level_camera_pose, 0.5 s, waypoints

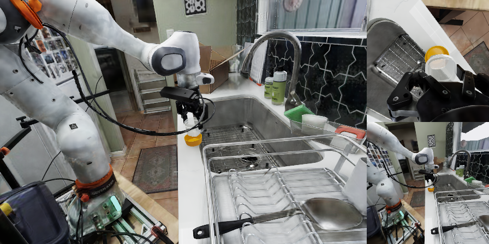R -6 348 676, -2 100 1, -75 -2 66, 73. Camera 676, -6 44 90, 99 13 0
R499587419498600501425498566073

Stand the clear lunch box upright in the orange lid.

R497586417496600502423496564040
